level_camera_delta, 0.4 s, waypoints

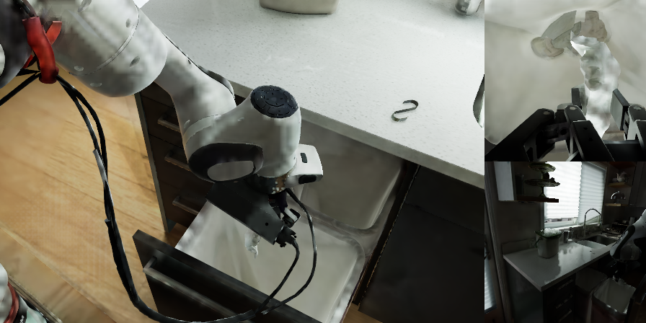R 43 864 536, -1 100 1, -79 -1 61, 29. Camera 783, 0 78 63, 100 0 0

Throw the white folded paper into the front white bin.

R514563498499492499471
